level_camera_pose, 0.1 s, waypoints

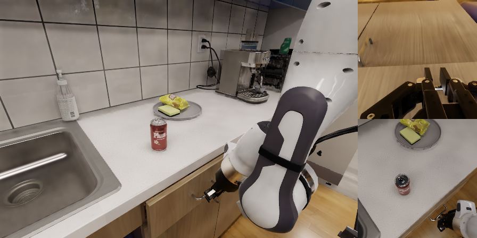R 121 488 424, -26 92 29, -78 -2 -62, 17. Camera 545, 1 42 91, 100 -2 0
R530622356474592529422498438017

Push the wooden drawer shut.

R522624366470589534422498437017
